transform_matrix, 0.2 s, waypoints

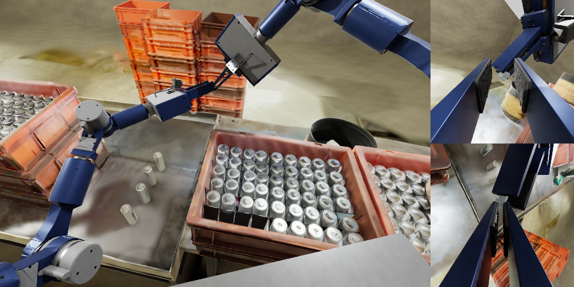R 663 -130 409, 27 54 -80, 53 61 59, 5. L 657 -99 408, 32 -94 10, -89 -27 36, 25. Base. Head -12 46. Camera 118 -11 721, 69 -14 -71, -20 -98 1
right matrix: -0.804 0.530 0.269 0.663 0.582 0.611 0.537 -0.130 0.121 0.588 -0.800 0.409; gripper: 0.005
left matrix: 0.312 -0.895 0.320 0.657 0.204 -0.265 -0.942 -0.099 0.928 0.359 0.100 0.408; gripper: 0.025
base: 0.000 0.000 0.000
head: -0.201 0.797

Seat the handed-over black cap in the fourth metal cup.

right gripper: 0.003
left matrix: 0.313 -0.895 0.319 0.657 0.206 -0.264 -0.942 -0.102 0.927 0.361 0.101 0.409; gripper: 0.024
